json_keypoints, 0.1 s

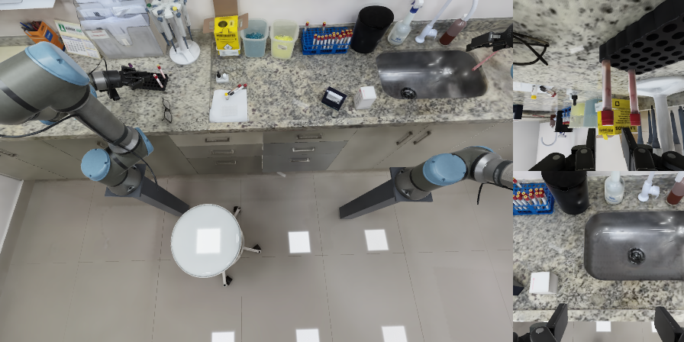R 363 -715 399, 47 2 -88, 2 -100 -1, 87. L 473 580 126, 49 -76 -42, 84 55 0, 29. Camera -309 27 1039, 32 2 -95, 2 -100 -1
{"right": {"points": [307.0, -717.5, 505.1, 362.4, -661.0, 400.0, 364.6, -768.4, 398.5]}, "left": {"points": [414.0, 671.2, 177.3, 493.8, 593.5, 126.3, 452.8, 566.7, 126.5]}}

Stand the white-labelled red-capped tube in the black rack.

{"right": {"points": [307.0, -717.5, 505.1, 362.4, -661.0, 400.1, 364.6, -768.4, 398.5]}, "left": {"points": [441.8, 653.2, 190.8, 510.4, 570.5, 132.2, 468.3, 547.2, 135.7]}}
